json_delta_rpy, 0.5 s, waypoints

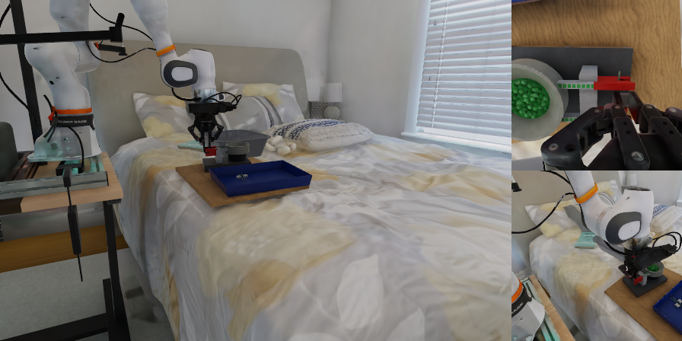R 437 -101 107, 3 2 -100, -99 15 -2, 15. Camera 164 -1309 344, 35 90 -25, 93 -36 0

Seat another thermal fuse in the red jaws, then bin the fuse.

{"arm": {"position": {"x": -22.0, "y": 3.9, "z": -1.1}, "grip": 0.00}}
